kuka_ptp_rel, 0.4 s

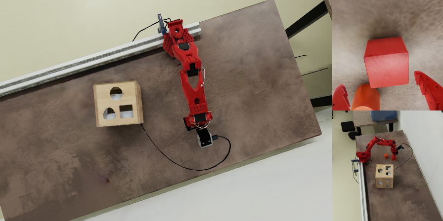R joints 3 38 -23 74 102, 256 -9 51, 1 -2 -100, 11 -99 2, 56. Camera 244 -123 989, -4 2 -100, 25 97 1

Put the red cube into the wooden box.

PTP_REL {A1 0.04, A2 2.93, A3 2.17, A4 -5.11, A5 -0.14}
GRIP(45.2)
